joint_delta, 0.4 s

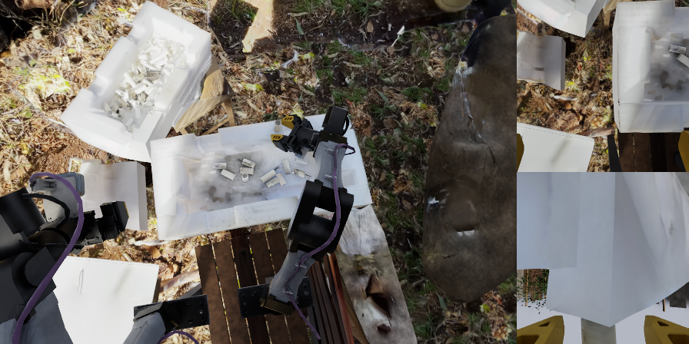R joints -28 130 90 -30 -59 114, 482 -243 137, 56 67 -49, -77 64 1, 46. L joints 12 77 98 -84 6 11, 275 193 386, 47 0 -88, 0 -100 0, 93. Camera 167 -130 973, 23 -3 -97, -16 -99 0

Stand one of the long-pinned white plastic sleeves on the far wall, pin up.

R479459550299625413501
